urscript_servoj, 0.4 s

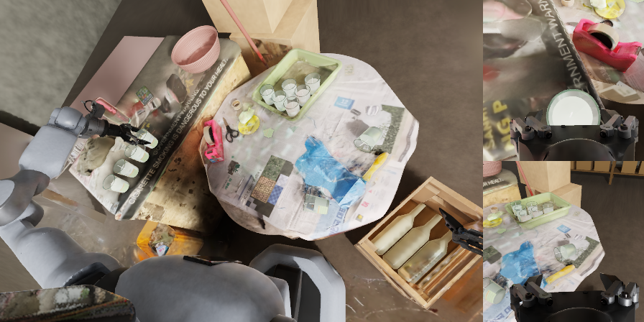R joints -130 50 108 121 51 -36 -54, 299 -458 307, 76 29 -58, 35 -94 0, 90. L joints 122 23 -71 -51 -49 19 69, 533 591 238, 27 -25 -93, -68 -73 0, 89. Camera 151 -217 868, 36 40 -84, 17 -91 -37
servoj([-2.2720, 0.8802, 1.8862, 2.1159, 0.8835, -0.6253, -0.9428]) # right
rq_move(0) # right
servoj([2.1295, 0.3993, -1.2334, -0.8916, -0.8564, 0.3240, 1.1992]) # left
rq_move(2) # left

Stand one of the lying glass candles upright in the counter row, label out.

servoj([2.0262, 0.3811, -1.2190, -0.8844, -0.7859, 0.3410, 1.2914]) # left
rq_move(0) # left
